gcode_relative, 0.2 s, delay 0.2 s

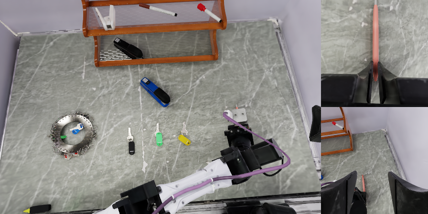R 243 -359 354, 96 -20 -21, -20 -98 0, 62. L 262 -296 21, 69 -32 -65, -3 -91 42, 11. Camera 147 -5 748, 31 -1 -95, -7 -100 -1

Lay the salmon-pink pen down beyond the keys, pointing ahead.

T1 G91 G1 X0.0 Y0.0 Z0.0 A0.0 B0.0 C0.0 S62.4
T2 G91 G1 X0.2 Y-0.4 Z0.1 A0.1 B0.0 C0.1 S24.5
